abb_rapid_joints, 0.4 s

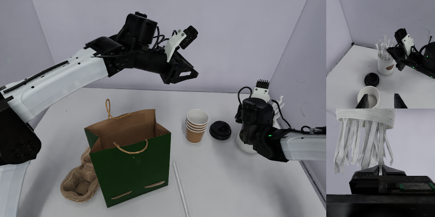R joints 33 86 43 28 58 7, 395 -311 231, 89 -43 -15, 42 90 -12, 4. L joints -44 119 128 -32 28 11, 367 -68 372, 26 -90 -36, -96 -28 0, 31. Camera -149 14 676, 75 -1 -66, 2 -100 3
T_ROB_R: MoveAbsJ [33.0,85.7,42.5,27.6,58.5,7.3], vmax, fine, tool0;
T_ROB_R: g_MoveTo 4.3;
T_ROB_L: MoveAbsJ [-44.1,119.3,128.0,-32.4,27.6,10.9], vmax, fine, tool0;
T_ROB_L: g_MoveTo 31.5;

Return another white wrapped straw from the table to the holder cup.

T_ROB_R: MoveAbsJ [33.0,85.7,42.5,27.7,58.6,7.5], vmax, fine, tool0;
T_ROB_R: g_MoveTo 17.1;
T_ROB_L: g_MoveTo 31.8;
